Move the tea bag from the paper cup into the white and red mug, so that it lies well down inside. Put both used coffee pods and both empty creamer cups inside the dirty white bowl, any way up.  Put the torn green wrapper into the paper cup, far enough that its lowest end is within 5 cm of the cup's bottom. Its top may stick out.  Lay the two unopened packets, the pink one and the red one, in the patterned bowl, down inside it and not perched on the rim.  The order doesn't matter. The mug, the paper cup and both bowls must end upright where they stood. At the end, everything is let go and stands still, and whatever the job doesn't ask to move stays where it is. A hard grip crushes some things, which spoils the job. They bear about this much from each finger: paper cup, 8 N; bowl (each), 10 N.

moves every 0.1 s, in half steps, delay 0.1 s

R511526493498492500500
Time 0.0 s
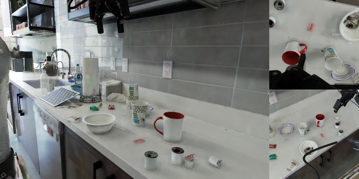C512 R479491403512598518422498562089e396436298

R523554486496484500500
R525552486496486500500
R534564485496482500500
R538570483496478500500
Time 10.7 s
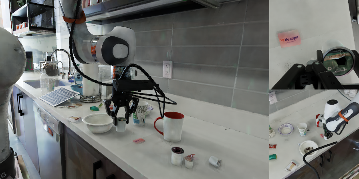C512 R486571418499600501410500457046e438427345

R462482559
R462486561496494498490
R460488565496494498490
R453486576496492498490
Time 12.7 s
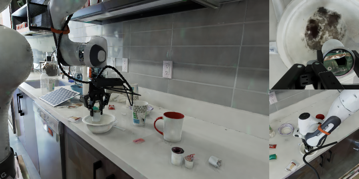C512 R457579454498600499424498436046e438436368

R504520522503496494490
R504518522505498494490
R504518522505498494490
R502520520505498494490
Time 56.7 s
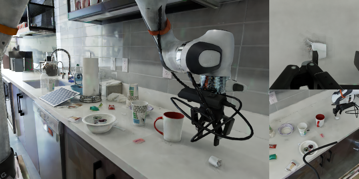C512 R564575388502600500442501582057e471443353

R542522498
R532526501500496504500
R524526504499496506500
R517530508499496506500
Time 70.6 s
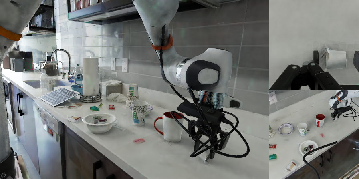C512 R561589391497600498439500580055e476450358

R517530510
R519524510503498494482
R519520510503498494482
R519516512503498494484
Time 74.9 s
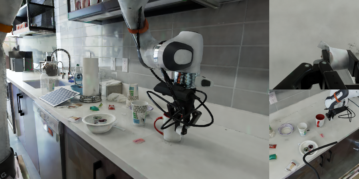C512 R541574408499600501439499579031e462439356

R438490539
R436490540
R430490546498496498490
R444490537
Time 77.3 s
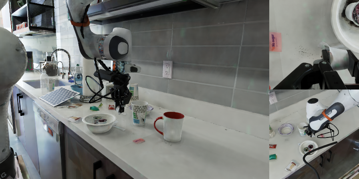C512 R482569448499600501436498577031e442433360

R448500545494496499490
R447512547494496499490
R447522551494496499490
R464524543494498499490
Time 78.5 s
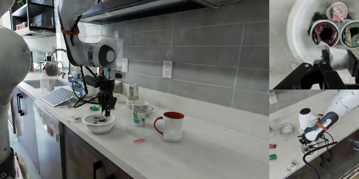C512 R467578455498600500436499576031e442438369

R508530523
R508530523
R508528523
R508522523
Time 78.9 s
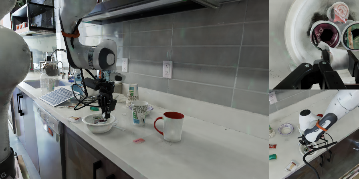C512 R468580456498600500436499576031e442438370

R506522519
R506522519
R506522519
R507522517498498498514
R507522517498498498514
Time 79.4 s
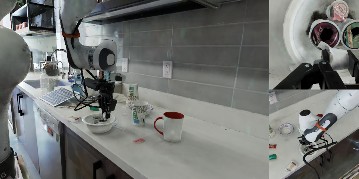C512 R468580456498600500435499576031e443439371

R505520514498498498514
R503516512498498498508
R503504510
R501492506
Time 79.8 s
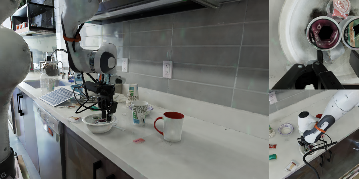C512 R468584458499600499435500576045e443441373

R502486502
R502488498
R501490494
R499492492
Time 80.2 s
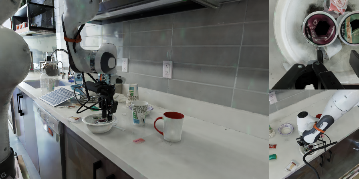C512 R468584459499600500435500576045e444442374

R499492490
R499492490
R499494490
R497498488
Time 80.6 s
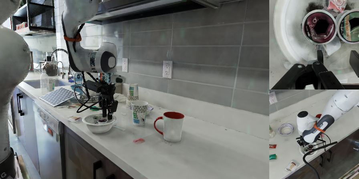C512 R469583460500600500435500576045e443441374

R497500488
R497500490
R499500494
hold
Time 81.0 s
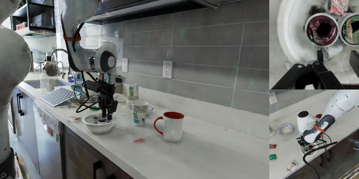C512 R468583458500600499435500576045e443441373

hold
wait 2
R502476502502494500500
R504450502504488498500
R516432501508474497500
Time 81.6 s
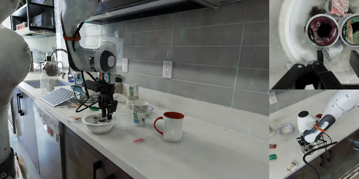C512 R469581458500600500434500575045e443439371

R526422496512462495500
R547430490516454495500
R566444484516450495500
R582456485518450496500
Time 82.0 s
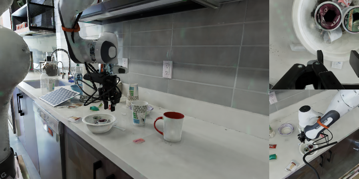C512 R474570458503600505421499561045e442436365

R587466490522450496500
R560480499518464498500
R558482501518462498500
R562478506520458496500
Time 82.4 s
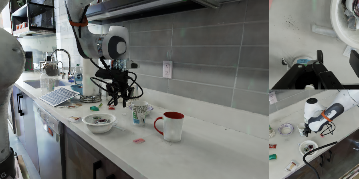C512 R486565455503599512410498544045e444434360

R547482508518468498500
R560478503518466496500
R570474504520460496500
R554480507518468496500
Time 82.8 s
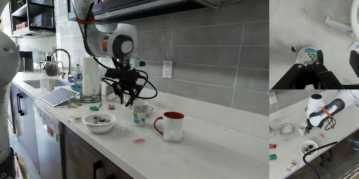C512 R494562454502598518404497527045e446433358

R562478508518468496496
R559478511516470495500
R559478515518470496500
R557488517518468496500
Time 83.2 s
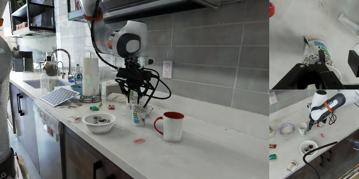C512 R502559452500597524401497512041e447433356

R551496517518468496500
R545504518516472495500
R538508522514476495500
R532516525512484497500
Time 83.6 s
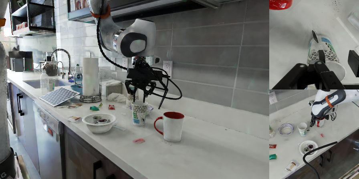C512 R507558451498596528400498498041e449433355

R526522528512488497500
R522524528510492497500
R522526528510492497500
R522524528510494497500
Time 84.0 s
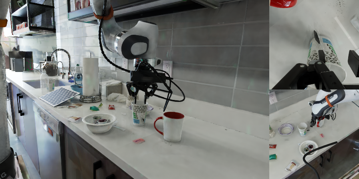C512 R507561451497596529400499493041e451434355

R522518526510496499500
R524512526510498499500
R524508526510498499500
R524504526510498497500
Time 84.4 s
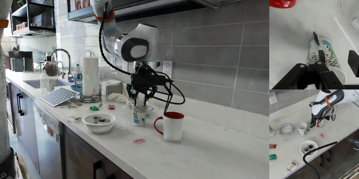C512 R507562451496595530400499492041e452434356

R522504526508498497500
R522506524508500497500
R518506520506500499500
R513506513
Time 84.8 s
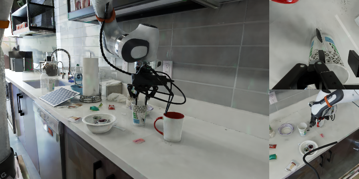C512 R509562453497595532400500492041e453435356

R507504509
R502500504
hold
R496496498
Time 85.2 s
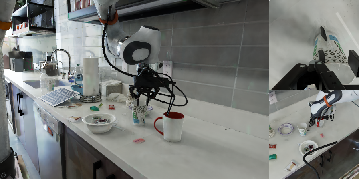C512 R511563455497594533400500492041e455436357

R498498498
R498498496
R498498496
R498498496
R498498496
R498498496
R498498496
R498498496
R498498496
R498498496
R498498496
R498498496
R498500496
R496500496
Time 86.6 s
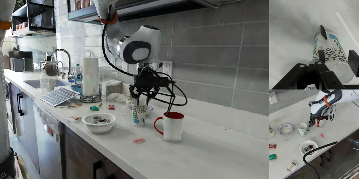C512 R510563455497594533400500491041e454436357

R498502496
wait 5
R497518508
R497538514
R496552520
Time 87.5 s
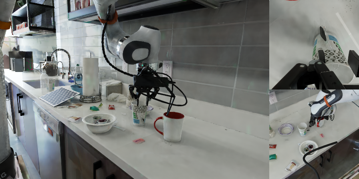C512 R510564454497594533400500491041e455436358

R500564526
R501564528
R505558529
R510540527
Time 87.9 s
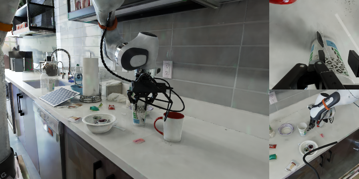C512 R508571455497595532400500491041e457438360

R512524525
R514514523502500500460
R514510523502500498460
R514510521502500498462
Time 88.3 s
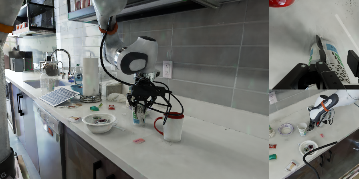C512 R508573456497595532400500491027e459440362

R512510521502500500473
R510510517502500500483
R509510513502500500494
R505506509
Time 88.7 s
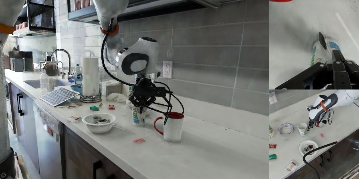C512 R509574458497594533400500492000e460441363

R502502504
hold
R498496498
R496496498
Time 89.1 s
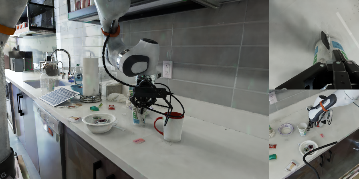C512 R510575459497594534400500492000e461442364

R496496498
R496496498
R500486482
R501474468
R501442464
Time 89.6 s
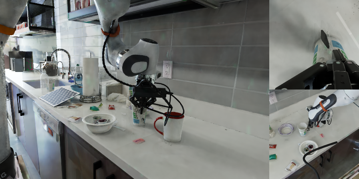C512 R510574459497594534400500492000e460441363

R497412462
R487392489500502502500
R476384518502506504500
R472386542502510504500
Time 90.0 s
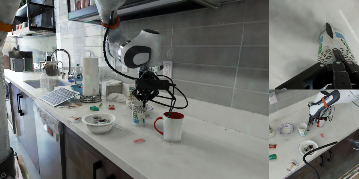C512 R512561459499593536400502492000e456437359

R470392560504514504500
R475390554503516506500
R482386545503516506500
R488386521503516506500
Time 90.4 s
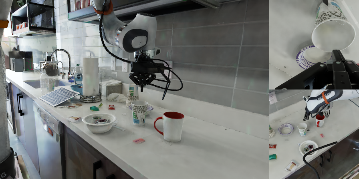C512 R509545469502592540400502498000e450434356

R494388503501514506500
R493406491499512506500
R493424487499510506500
R493456485497508506500
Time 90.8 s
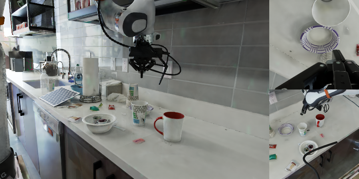C512 R509529471504590543400502504000e445431352

R493480485495506506500
R493494487495504506500
R493500487495504506500
R493500487495504506500
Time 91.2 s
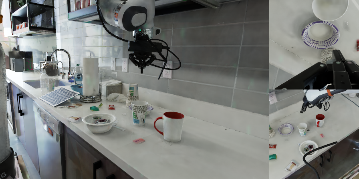C512 R509527471504590544400502505000e444430351

R493500487495504506500
R495498489496502504500
R495496493
R496496498
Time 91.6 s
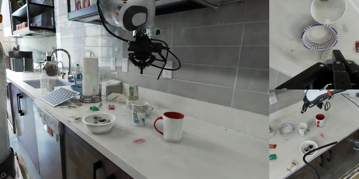C512 R509527469503591542400500506000e444430351

R498496500
hold
hold
hold
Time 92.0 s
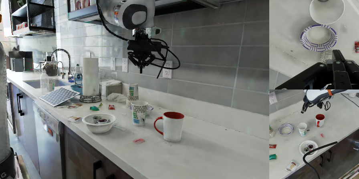C512 R508526469503591541400500506000e443430350

hold
R501528488498500500514
R500554474496498500508
R499580462494498501517
R500598456494496499508
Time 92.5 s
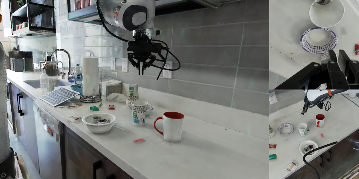C512 R508531466501592539400499507010e444430351

R504602456496494498509
R507576470500494496500
R507574470500496496511
R507572468500496496511
